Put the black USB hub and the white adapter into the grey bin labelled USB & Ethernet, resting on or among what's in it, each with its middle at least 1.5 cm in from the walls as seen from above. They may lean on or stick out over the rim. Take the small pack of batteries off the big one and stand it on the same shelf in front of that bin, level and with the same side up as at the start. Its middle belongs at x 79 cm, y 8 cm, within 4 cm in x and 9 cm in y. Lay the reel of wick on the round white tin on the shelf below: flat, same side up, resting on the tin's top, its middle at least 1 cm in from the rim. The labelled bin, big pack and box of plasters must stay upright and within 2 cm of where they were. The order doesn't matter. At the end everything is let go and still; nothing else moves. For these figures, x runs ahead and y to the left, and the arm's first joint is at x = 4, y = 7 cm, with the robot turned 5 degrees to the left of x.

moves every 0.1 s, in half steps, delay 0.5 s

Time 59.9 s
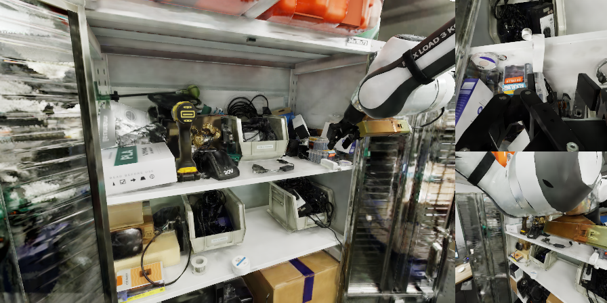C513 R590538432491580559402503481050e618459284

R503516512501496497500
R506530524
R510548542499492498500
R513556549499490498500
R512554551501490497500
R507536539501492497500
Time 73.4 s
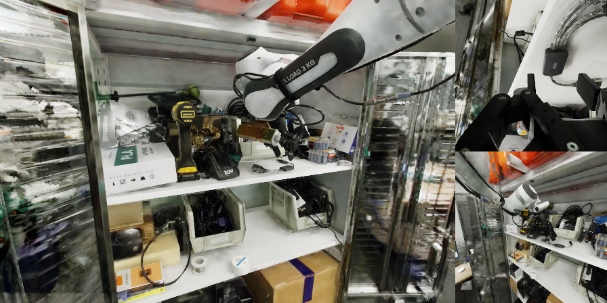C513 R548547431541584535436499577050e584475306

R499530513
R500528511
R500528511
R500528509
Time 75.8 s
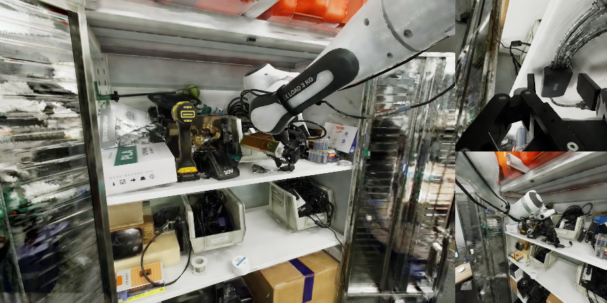C513 R550557435537586534436497577050e584477310

R501500502502500499462
R501498502502500499471
R501498502502500499471
R511490475502500499471
R523480448
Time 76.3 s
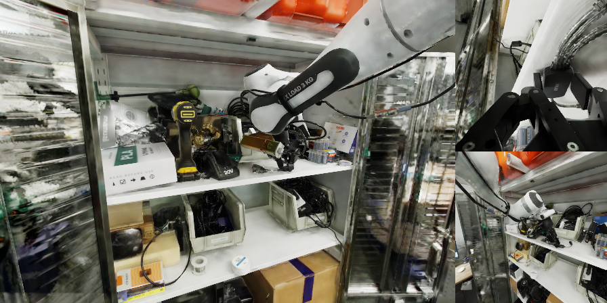C513 R550557435537586534436497577038e584477310

R523480444
R524456432506494493490
R527436429513490485490
R522420442522486477490
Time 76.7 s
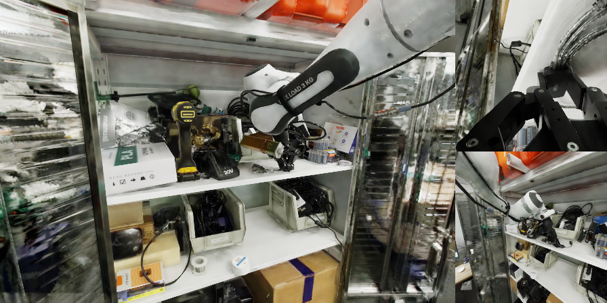C513 R550557435537586534436497577029e584477309

R519412454527484472490
R514414474529480472490
R512418488526478471490
R502432510522470475490
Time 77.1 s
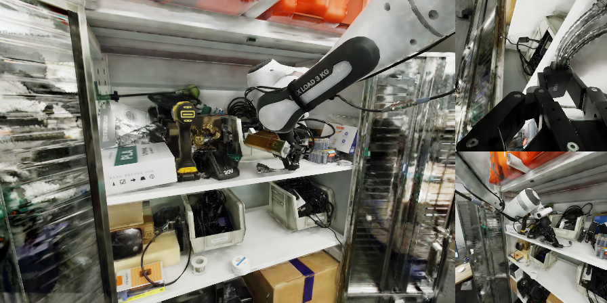C513 R553553429539584537435497576029e588472304

R493442527520464480490
R484456547514458487490
R477466556510452489490
R476470564506450489490
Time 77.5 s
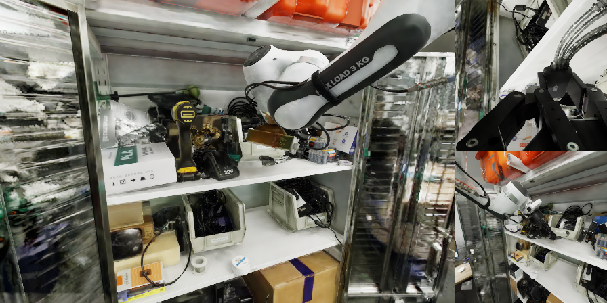C513 R554541424545572554427495568029e594466296

R476472568506450489490
R478470572504448489490
R478468573504448489490
R483466578504448489490
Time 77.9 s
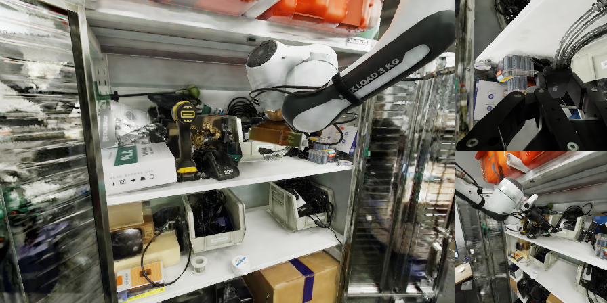C513 R551532428539561569415495552029e598464293

R483466583504448489490
R480466592504450489490
R476466603503450492490
R469472615502458495490
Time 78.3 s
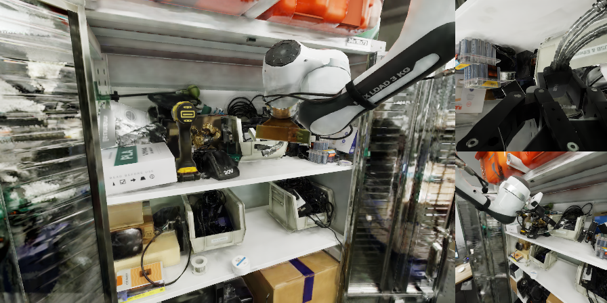C513 R546530435523558578405495531029e600463294

R463480622502466495490
R460488621503474497490
R465496602503482497490
R470504593503490497490
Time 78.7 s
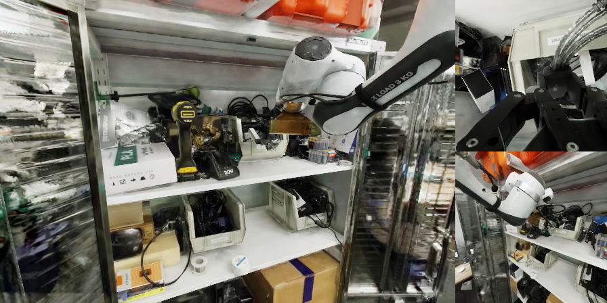C513 R543525444498557582400497499029e602464297

R476508583503494497490
R478508578
R482508572
R486508566
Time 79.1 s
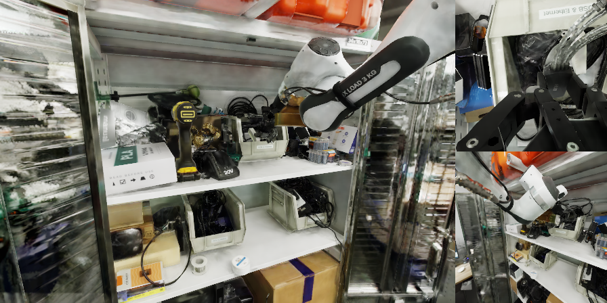C513 R539522456483557580402497482029e600469305

R490508560
R492508554
R492508550
R493510547
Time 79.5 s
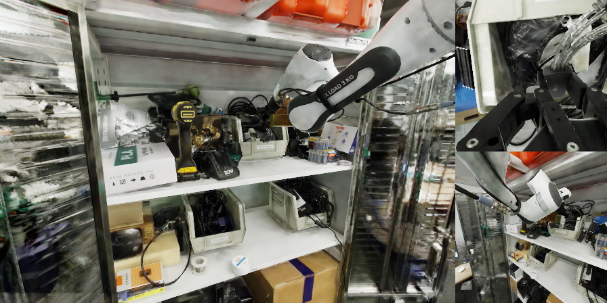C513 R536522464481557580402497478029e598473312

R493510547
R496510539
R498508534
R501506530
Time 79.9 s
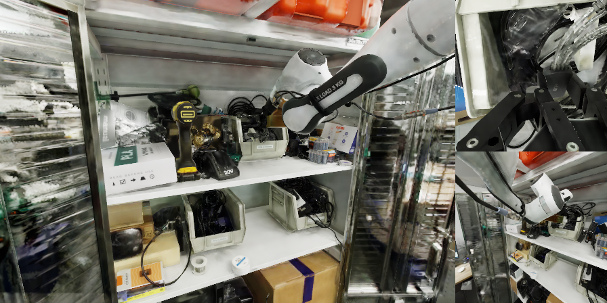C513 R534523469480556581403497478029e596477316

R501506526
R503506525
R502508523
R501504522
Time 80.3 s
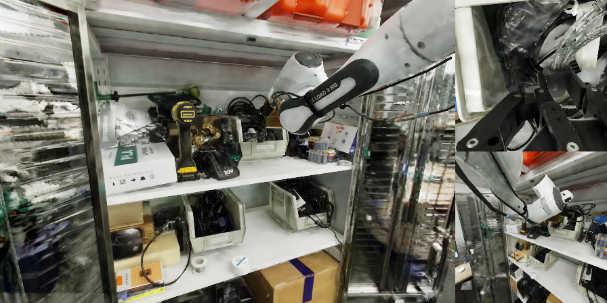C513 R533524471480556581403497478029e595479319

R498498516
R499494512
R498492505
R500494500
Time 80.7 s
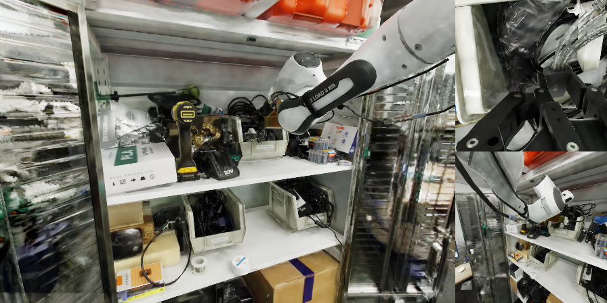C513 R533524473481556580402498478029e595480320

hold
hold
R501500497
R501500497
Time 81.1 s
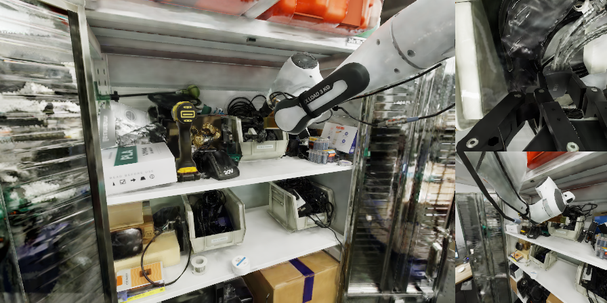C513 R533525475481557580402499478029e594482321

R501500497
R501500497
R501500497
R501500497
R501500497
R501500497
R501500497500500500517
R501500497500500500517
R501500497500500500517
R501502497500500500511
R511488471
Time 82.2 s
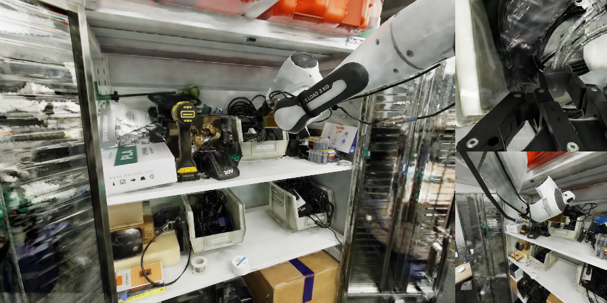C513 R533524475481557580402499478029e594482322

R519476445502502499500
R519474441
R534482425499510498500
R550496416496516500500
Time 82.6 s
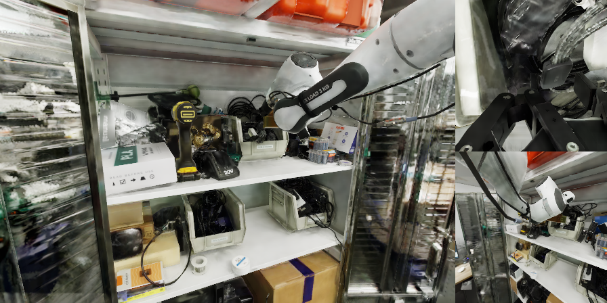C513 R533524475481557580402499478045e594482321

R563508410493522499500
R574524412488528499500
R580534415485534500500
R578538425485534500500
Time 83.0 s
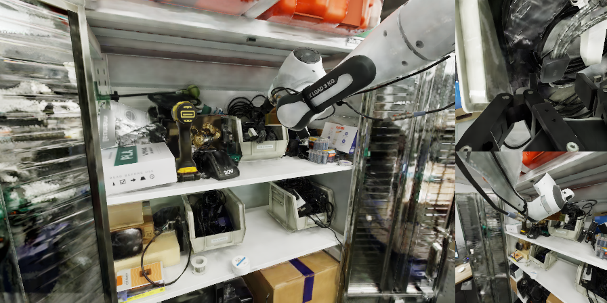C513 R534521471482557580402499479046e595478318

R580540435487540499500
R584540442487544501500
R581532457492550501500
R576522470496552500500
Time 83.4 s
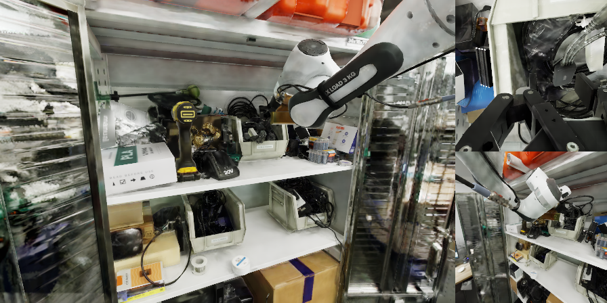C513 R542522462491560580401500489046e597471309

R570512486502554499500
R565504497504556498500
R558494511507556497500
R552488527511556495500
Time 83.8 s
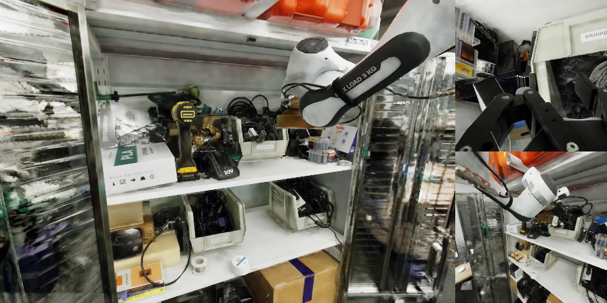C513 R553529453507567574400500509046e599467303

R546486538513556494500
R543488546514556492500
R540488550514556492500
R536488550515556493500
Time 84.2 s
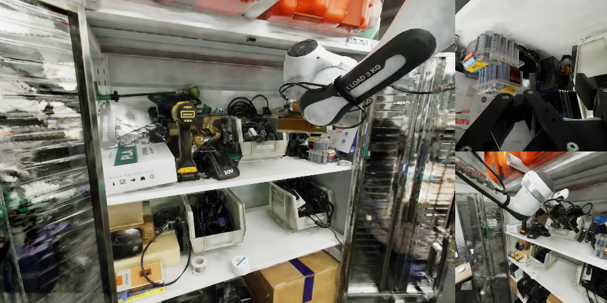C513 R564533449525571566406501535046e599467302

R518488545514542496500
R515488544514538496500
R516488541514536496500
R520486539513536494500
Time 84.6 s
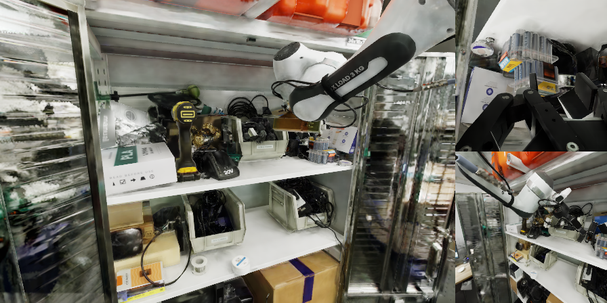C513 R573532450544569557419503559046e594470305

R512488536511528495500
R509488535512524497500
R509490533512522497500
R510488533512524497500
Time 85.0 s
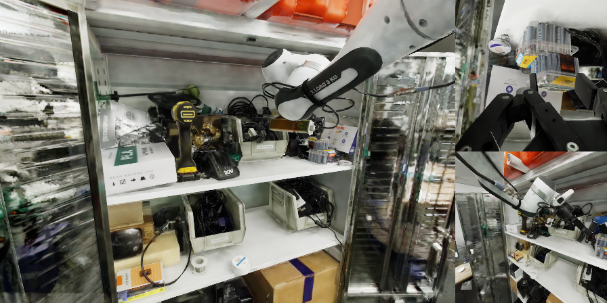C513 R578532453557568547434503575046e588477312

R512488532512524497500
R513488534511526495500
R508490532513520494500
R501490530514514496500
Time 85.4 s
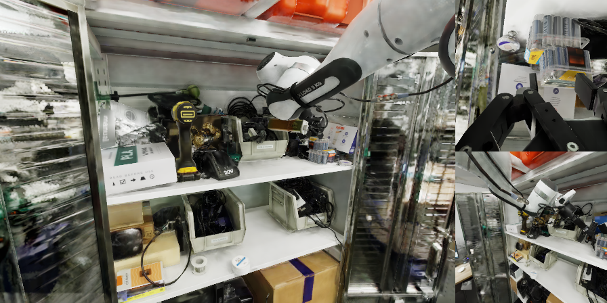C513 R581532454563567540444504583046e585482317

R496492526512508497500
R494490520512506497500
R497488517510506498500
R498488514510504498500
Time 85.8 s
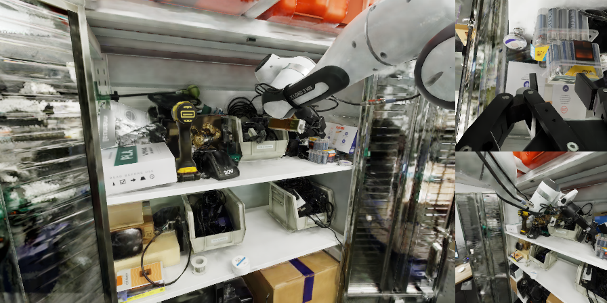C513 R584532455567566533453504588046e583488321

R498492514508504499500
R498496510505502498500
R498498505
hold
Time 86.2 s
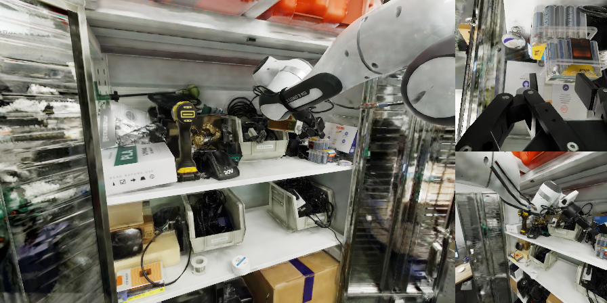C513 R584532457569565532455503589046e582491324

hold
R501498497
R501498497
hold
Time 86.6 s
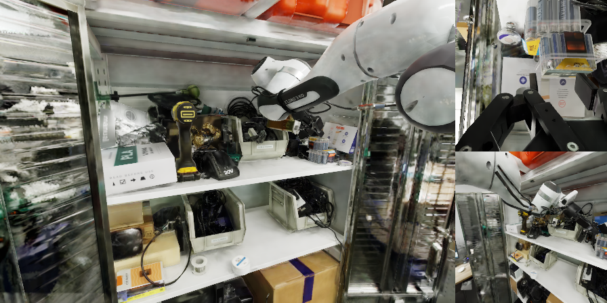C513 R584531459570564533457500590046e581493325

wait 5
R508512514497502508537
R513522529494502511537
R518528540494502516535
R520532544494500511525
R520534539496498506516
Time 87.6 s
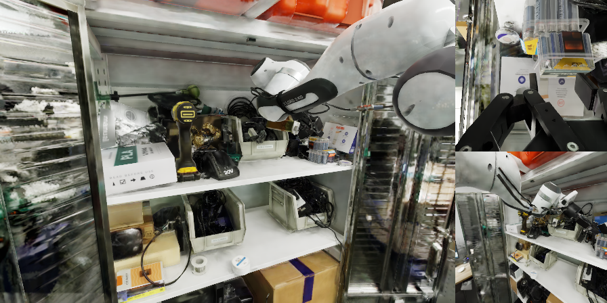C513 R584531459570563534457500590046e581494326

R514532531497498503507
R507526525
R504522523
R505520522
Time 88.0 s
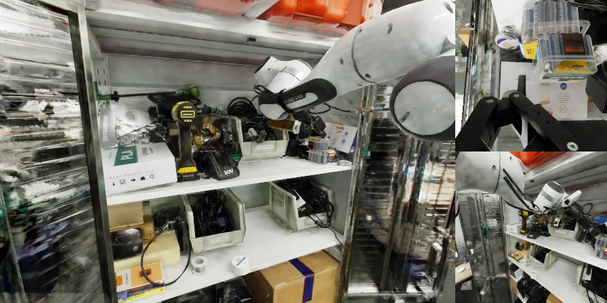C513 R586533461567567531459499591072e582497328

R507520521
R510520522499494503500
R505516522499494503500
R502512519499494503500
